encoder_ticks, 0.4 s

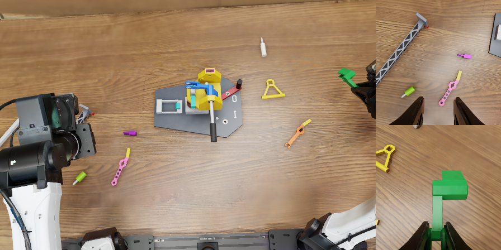R joints -40 107 74 -41 -45 -69, 382 -411 121, 62 40 -68, 59 -81 6, 15. L joints 9 64 69 -69 0 -1, 246 285 237, 44 7 -90, 14 -99 0, 28. Camera 34 27 900, 33 2 -94, -4 -100 -4
1595,3262,2892,1587,1538,1260,15,2153,2772,2829,1261,2050,2035,28

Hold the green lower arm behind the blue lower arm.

1674,3186,2926,1500,1581,1233,0,2153,2772,2829,1261,2050,2035,27
